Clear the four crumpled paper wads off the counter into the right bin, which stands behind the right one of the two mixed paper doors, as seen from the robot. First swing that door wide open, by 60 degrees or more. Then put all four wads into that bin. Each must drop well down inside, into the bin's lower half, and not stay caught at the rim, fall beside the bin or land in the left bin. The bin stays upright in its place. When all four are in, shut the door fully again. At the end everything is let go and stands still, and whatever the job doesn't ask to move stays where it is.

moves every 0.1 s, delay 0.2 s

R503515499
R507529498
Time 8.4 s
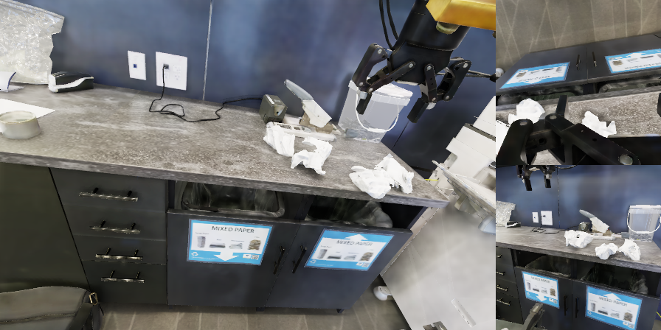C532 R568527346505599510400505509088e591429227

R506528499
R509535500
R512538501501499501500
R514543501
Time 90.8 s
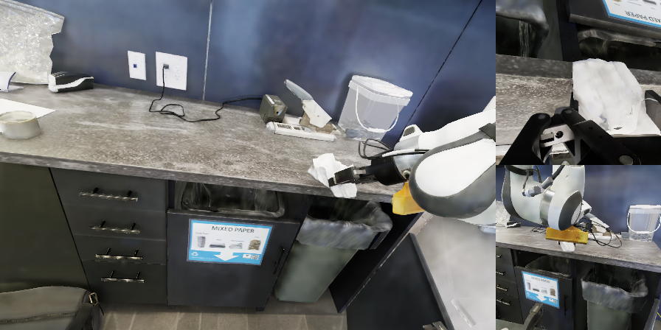C532 R581583372468578553409489461067e626452282

R519510475501497497490
R524515474500497497490
R517510481501498498490
R516515485500498499490
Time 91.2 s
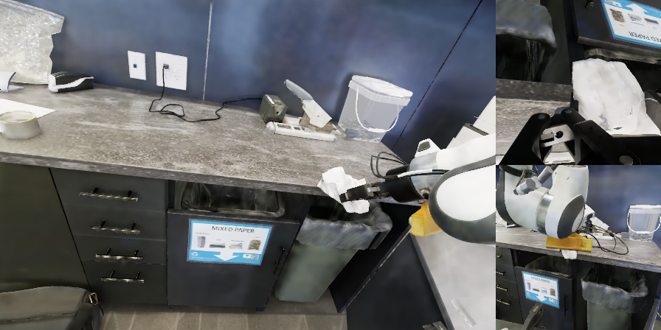C532 R588588364470580551409491461067e628452280

R516521489499498499490
R518529489497498499490
R512524493498497499490
R512528498497497500490
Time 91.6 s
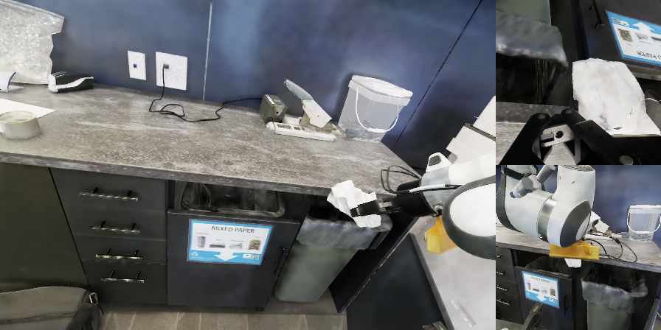C532 R595594358473583549408492462067e631454280

R514532502496497499490
R518538504495498499490
R512529505497498499490
R512531509498499500490
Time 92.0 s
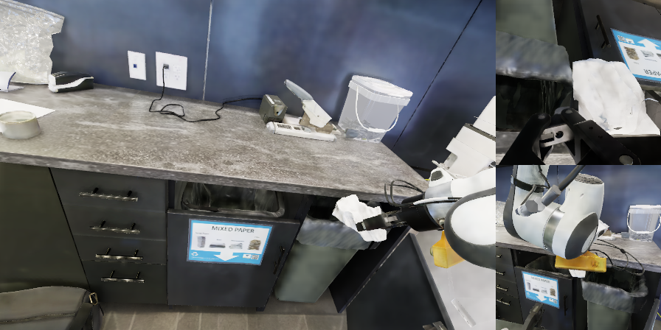C532 R601602356474586545408491463067e635458281

R513534512499499500490
R518539515499500500490
R513531513
R512531519503501500490
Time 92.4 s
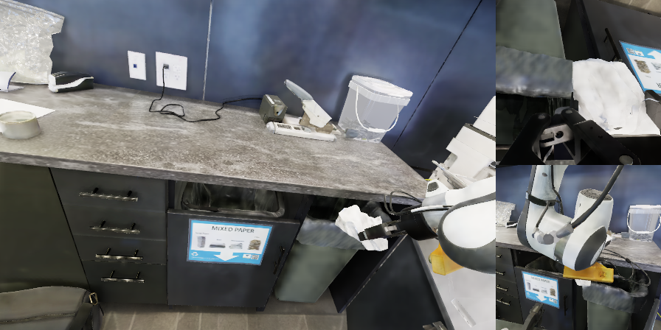C532 R607612357475588541407490465067e638465285

R512532526505502500490
R514534532507504500490
R509526528507503500490
R508524533510505501490
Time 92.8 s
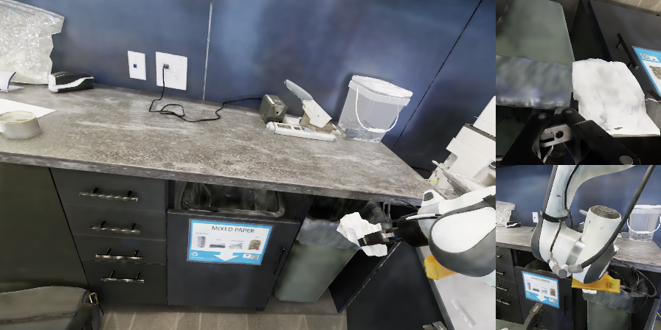C532 R612620361477588542406490468067e641472289

R508522540514506501490
R510522545516508501490
R509522549518508500490
R508521552519509500490
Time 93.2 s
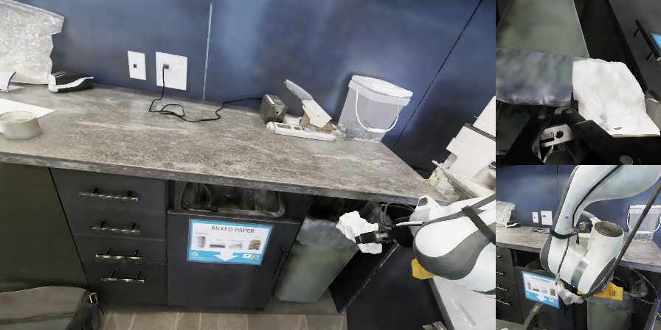C532 R616626369479584550404492473067e643483293

R505518549518508500490
R504516550518508499490
R503513552519508499490
R502511552519508499490e494561509
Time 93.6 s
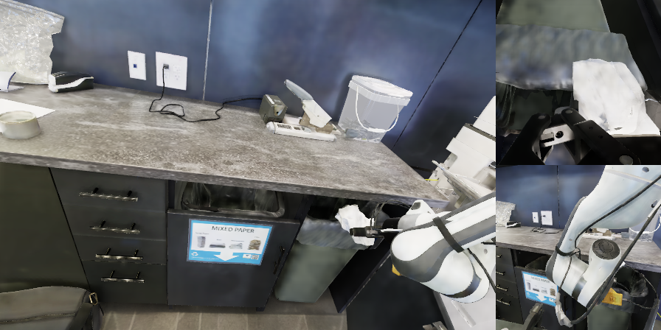C532 R619631382483575564402495480067e643497297

R500509554519508499490e492563507
R500507555519509499490
R501505551518509498490
R500503552518508498490
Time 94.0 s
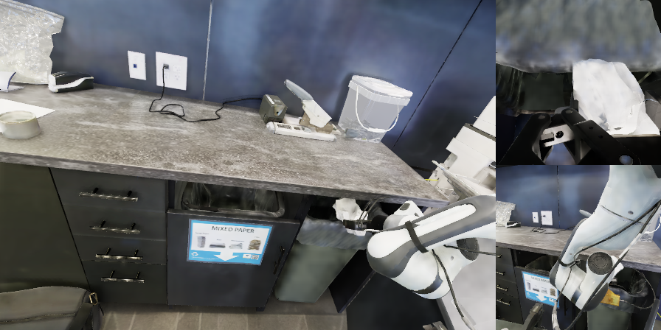C532 R620633397490564576401498488067e641512301

R498502550518508498490
R498501546517507498490
R498501534513506498490
R499500528512505498490
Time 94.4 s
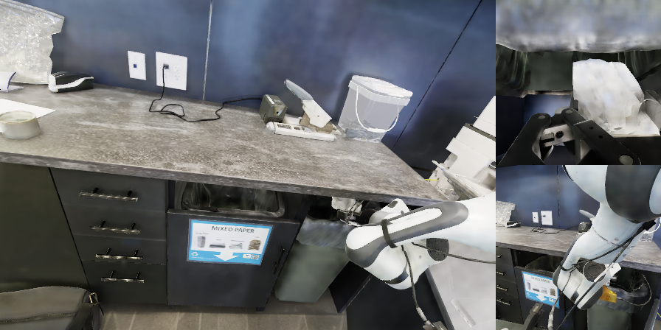C532 R620634410495553585400500494067e636525303

R499498524511505498490
R499497522510504498490
R498497520509503498490
R497497517508503498490
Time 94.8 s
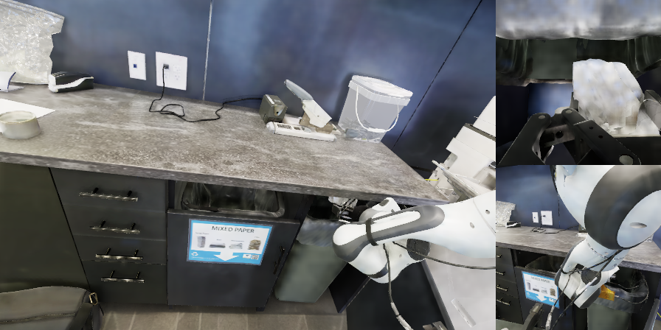C532 R620634418499547588400501498067e632533303

R497497514508503498490
R497497513508502498490
R497497512507502498490
R497496511507502499490e482518501
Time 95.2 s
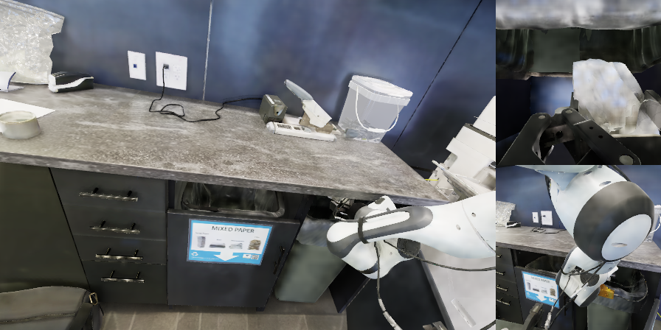C532 R620634422501543590400502500067e628537304

R496496508506501499490
R496497505506501499490
R496497503505501500521
R497498501504501500521
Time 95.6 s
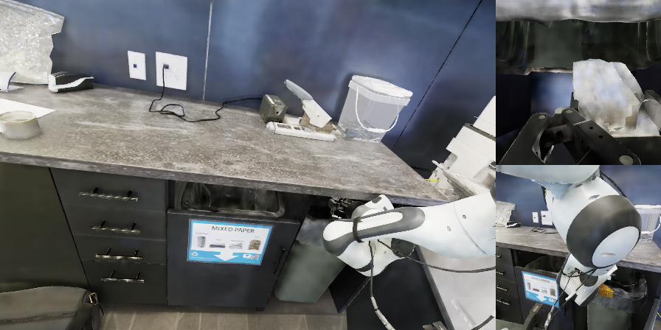C532 R620634424502541591400504501067e626540304

R497498500504501501521
R497498499504501501514
R497498499503500501505
R497499500
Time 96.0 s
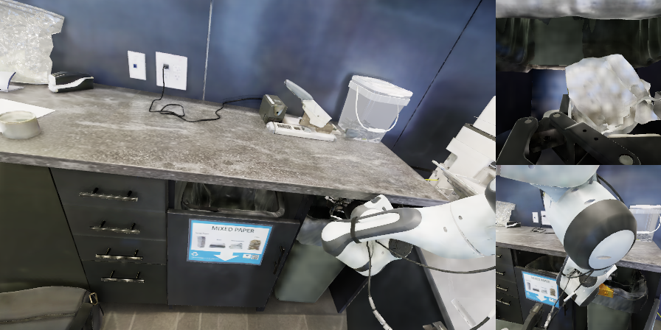C532 R620634425503539592400504502088e625541304

R498499500
hold
hold
hold
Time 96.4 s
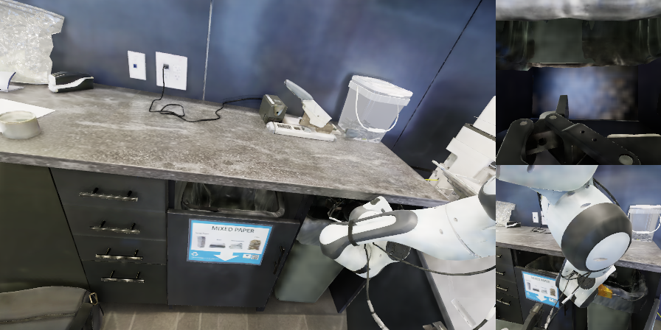C532 R619634425503538593400503502088e624542304

hold
hold
hold
hold
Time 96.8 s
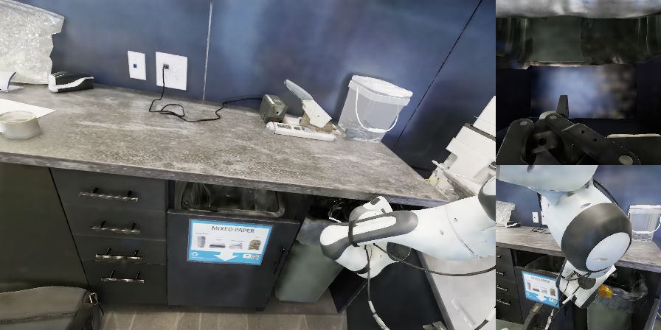C532 R619633425503537593400503502088e624542304

hold
hold
hold
hold
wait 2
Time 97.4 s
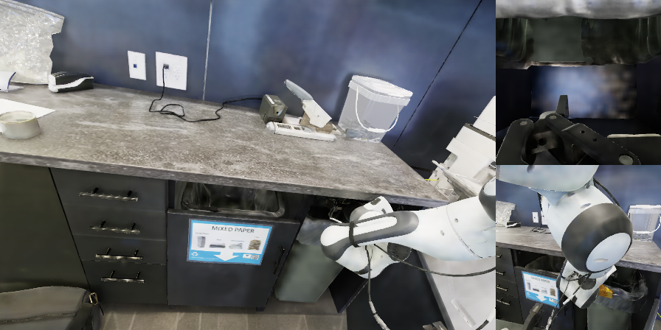C532 R619633425503537593400503502088e625542304

R508504488495500500500
R516508477491500500500
R516507478492500500500
R522507472489499500500
R524506468487499500500
R526508463484498500500
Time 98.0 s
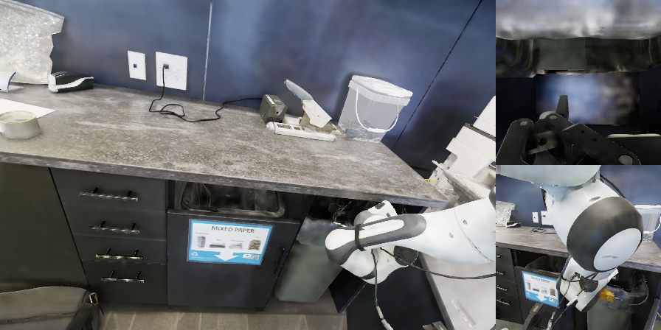C532 R624636419503542591400502503088e629539303

R528507460482499500500
R530506458481500501500
R530504457481501501500
R519501467485500501500
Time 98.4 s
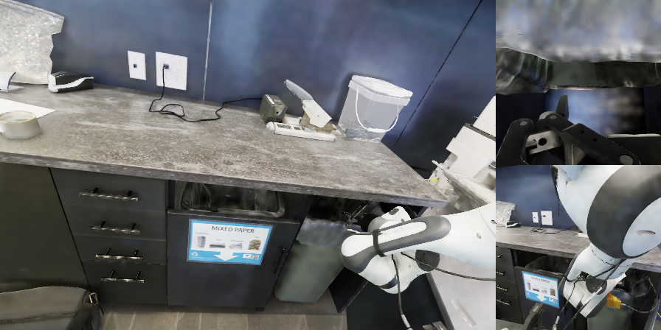C532 R632639409503551586400502502088e636532301

R520499467485501501500
R522498465485503502500
R527498461484504502500
R531494459484505502500
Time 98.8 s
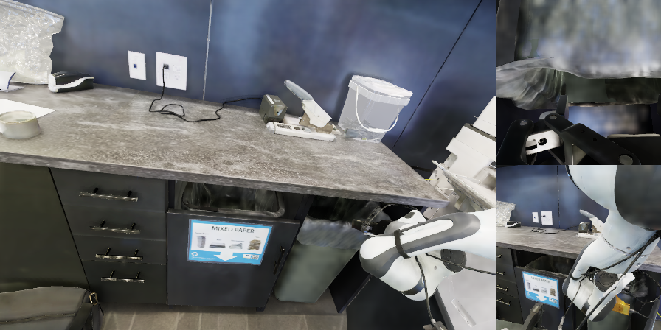C532 R640640400504561579400502503088e642522299

R533490458483506502500
R533488457483507503500
R532484458484508503500
R531481459485509503500
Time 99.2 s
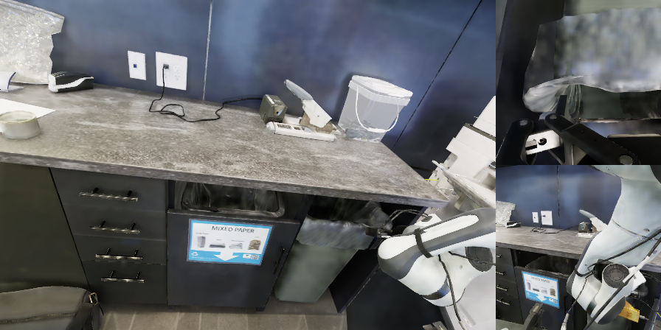C532 R649640391507568573400501508088e646514297

R530480459485509503500
R519484469488507502500
R519483470488507502500
R522482468488508503500
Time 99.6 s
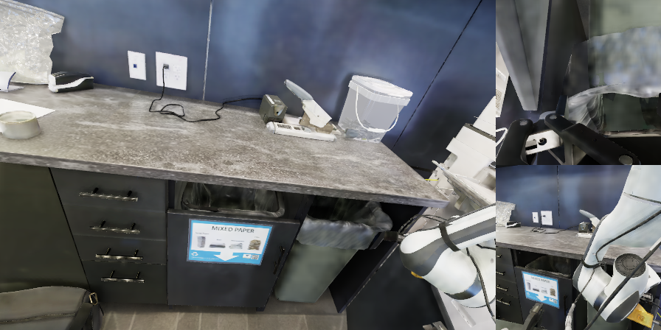C532 R660636380511577563402500517088e648502294

R527481465487510503500
R520483472490507503500
R521482471490508503500
R523482469489508504500
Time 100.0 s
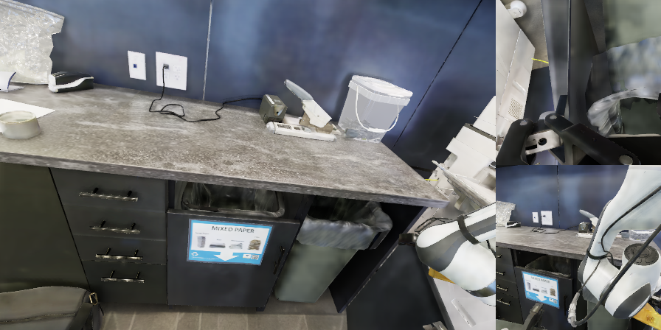C532 R668633373514582556403500525088e648493292

R527482465488510504500
R531482463488510504500
R532484462488510505500
R532487462488510505500
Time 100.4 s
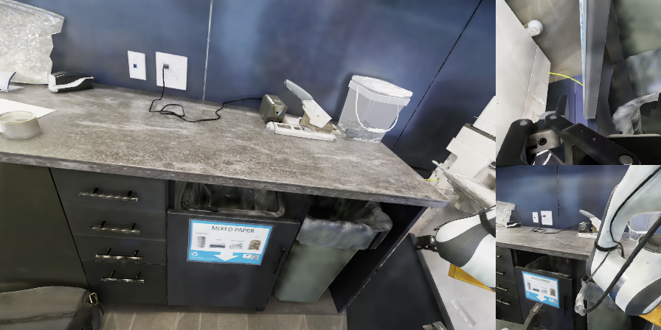C532 R676630366516586548405500531088e649486289

R532492463488510505500
R532496464488510506500
R531500467489510506500
R530507471490510506500
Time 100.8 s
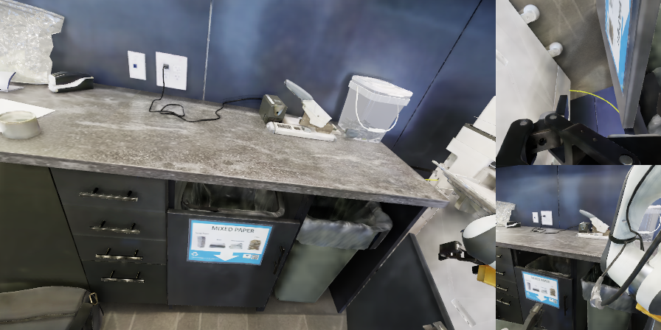C532 R688629353517592536409501541088e650480285

R530513474491509506500
R527516478491508506500
R514527488494506505500
R502535498496505503500
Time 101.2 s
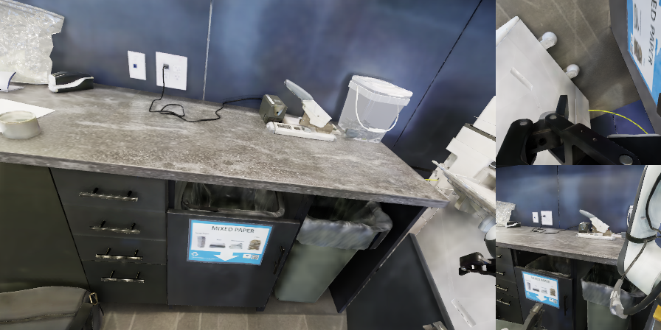C532 R697631344515595527412501548088e651479283

R493539504498504503500
R493531507498503502500
R494526510
R496520511
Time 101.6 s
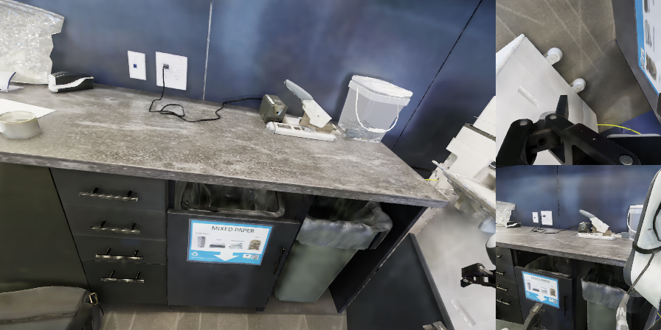C532 R697641340512597521414500551088e653485284

R496517511
R497515510
R498513509
R499512508
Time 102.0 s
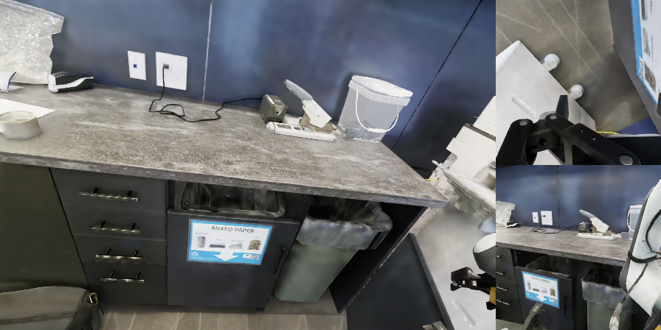C532 R695646341512597520414499551088e653490286

R499511508
R499510508
R499510508
R500508508
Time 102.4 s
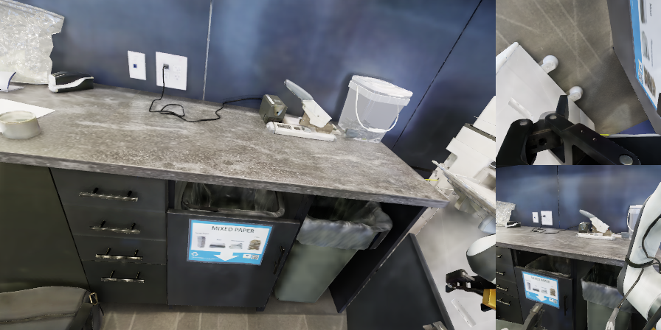C532 R694649341511597520414499551088e653492287

R501505508
R502503507
R502501507
R502501507
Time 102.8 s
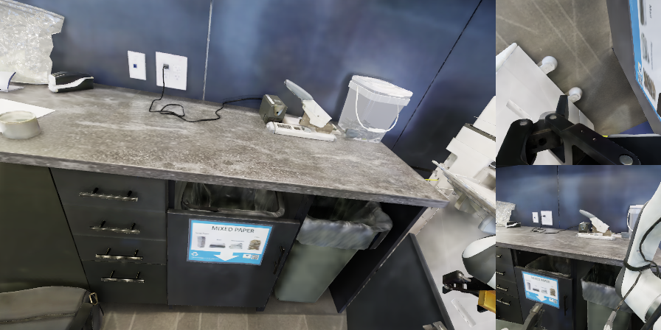C532 R694651342511597520414499551088e652494288

R501501506
R500501504
hold
hold
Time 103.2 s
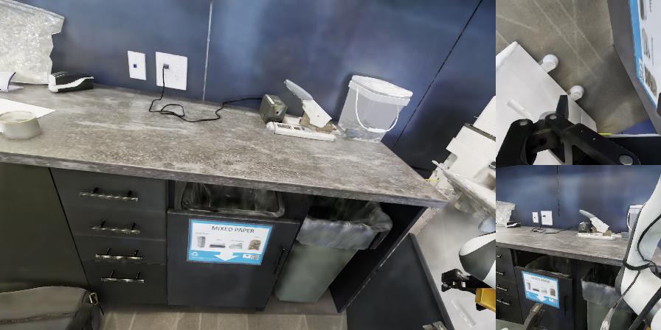C532 R694651343513597521415500553088e652495289

R501500498
hold
hold
hold
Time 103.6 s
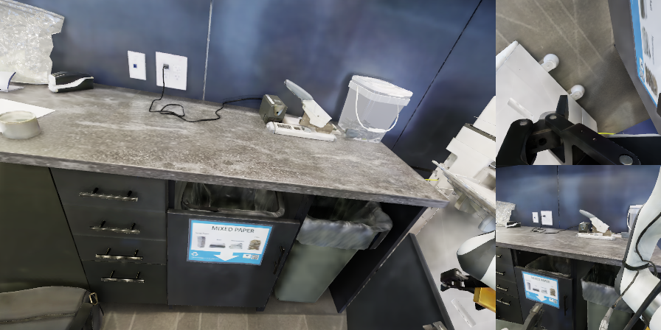C532 R694651343513597521415500553088e651495290

hold
R495499502500498500500
R489499503
R482499506500497501500
R476499507499496501500
R472499507499495501500
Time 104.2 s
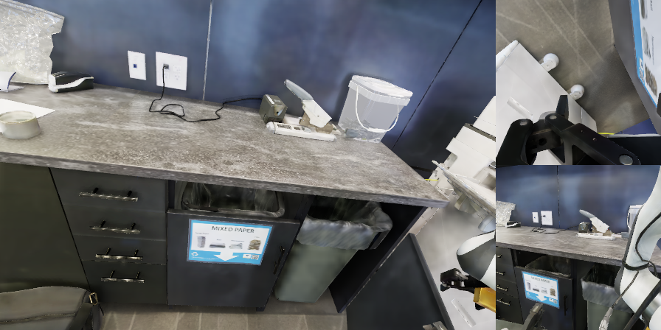C532 R693651344513597521415500552088e651495290

R470498507499495501500
R466497507498495501500
R460497508498494502500
R451496511497492502500
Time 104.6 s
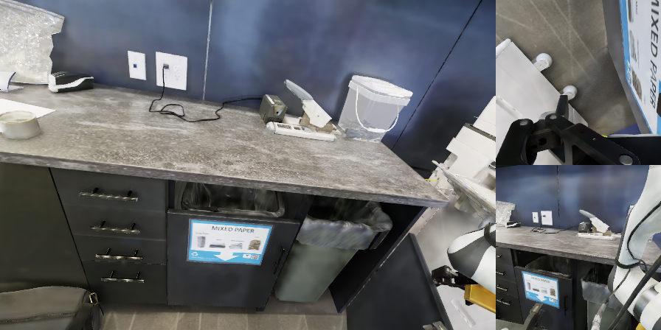C532 R688652346512597521413500549088e648495293

R446495512497491502500
R450494510497492502500
R450493511498490501500
R451492513499488501500
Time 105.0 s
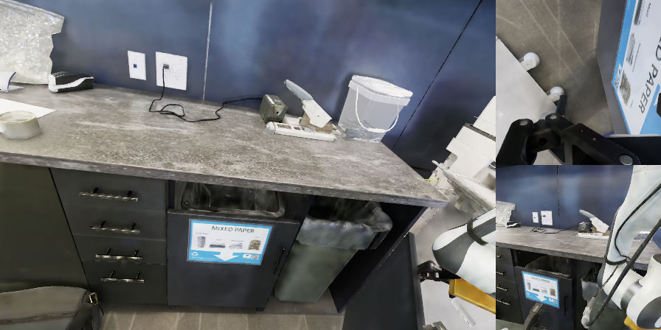C532 R677653351510597521409500542088e644495297

R457491513500488500500
R458491517502487500500
R459491521503485500500
R461491521503486500500
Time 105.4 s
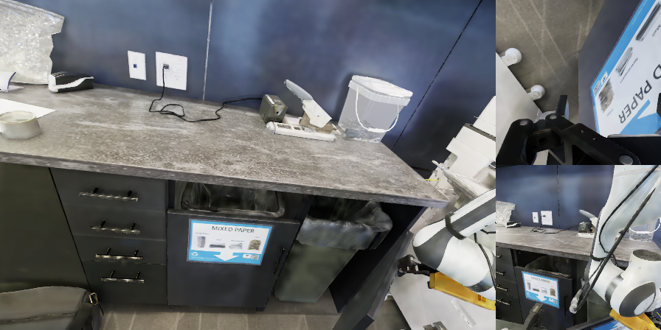C532 R664653357508597522405500532088e638495301

R462492526505485500500
R462494530506485500500
R465496531507486500500
R467498535508486500500
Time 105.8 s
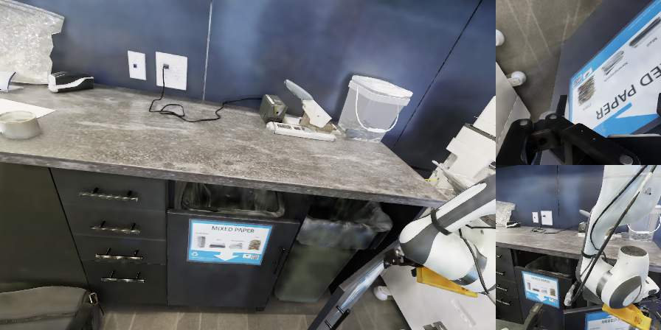C532 R655652364506596526402500520088e635495304

R469500540509486500500
R472501540510487500500
R474501544511489500500
R476501543511490501500
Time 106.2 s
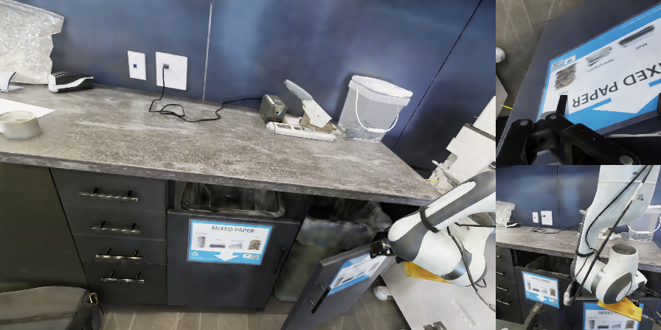C532 R645651375502594535400500505088e634498305

R479501541510491501500
R486501530508494501500
R490501526508496501500
R493501523507496501500
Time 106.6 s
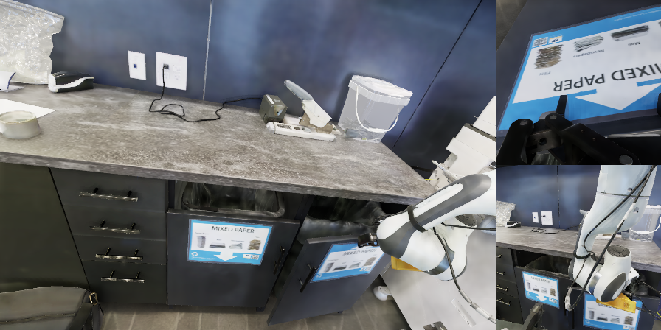C532 R639651385499590543400500497088e633503306

R493501521507497501500
R494500520506497501500
R495500515505497501500
R495499514505497501500
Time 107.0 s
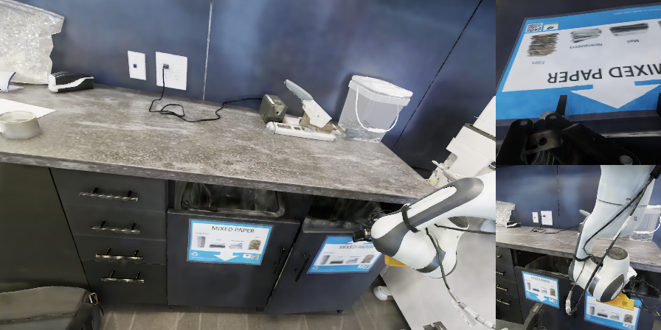C532 R638651390499588547400501496088e634506306

R495499513505498501500
R495499514505498502500
R494499514505498502500
R495498514505498501500
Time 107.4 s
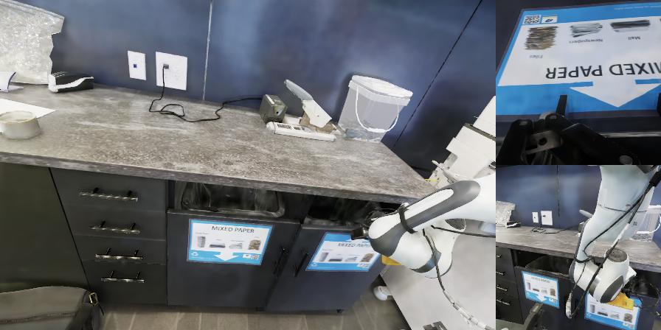C532 R637651393499586551400501495088e634509306

R496498511504498501500
R495498508503498501500
R495498506502498501500
R496498505
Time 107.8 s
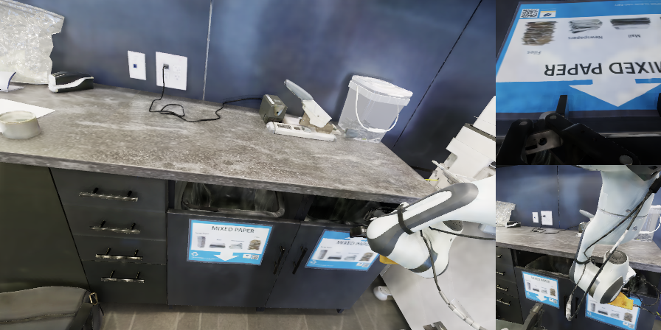C532 R637651396498585553400501496088e635511305

R496498504
R496498504
R496498504
R496498504
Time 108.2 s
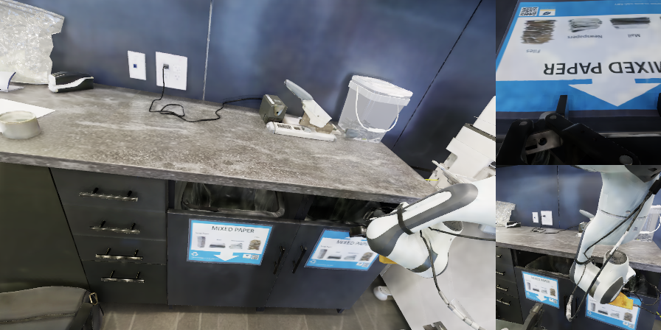C532 R637651396498585553400501495088e635511305

R497499504
R497499504
R497499504
R497499504
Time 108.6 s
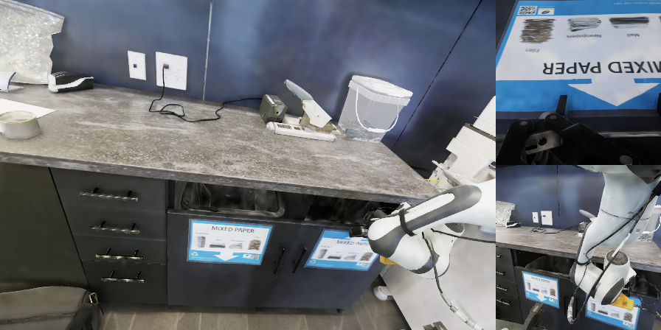C532 R637651396497584554400500494088e636511305

R497499504
R497499504
R497499504
R498491494498500500500
R498484484495500500500
R499473471492500500500
R501463457488500499500
R504457443485501499500
R508456431481502499500
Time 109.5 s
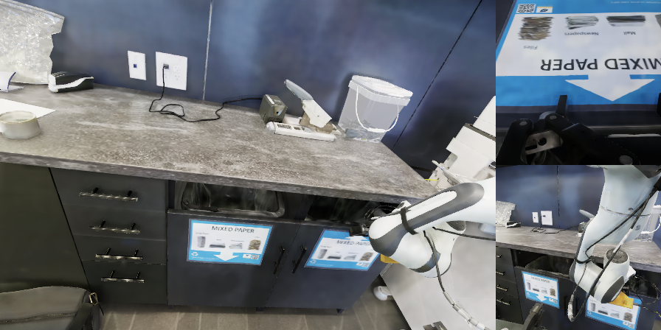C532 R635647395496585553400500492088e636506304

R510467439483503499500
R509477450486504499500
R508487462490504500500
R507494469492505500500
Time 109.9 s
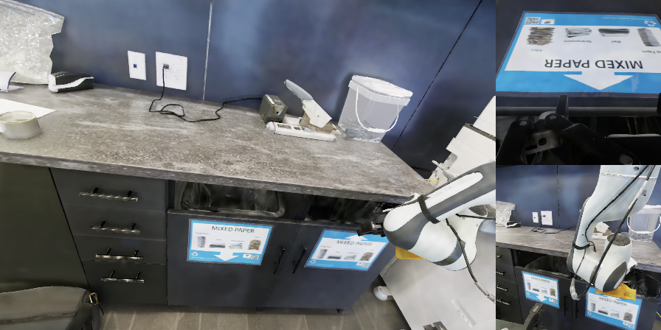C532 R636637386496589545401500490088e635493303

R507498473493505500500
R508499475493505500500
R507497480494503499500
R504496488496502499500
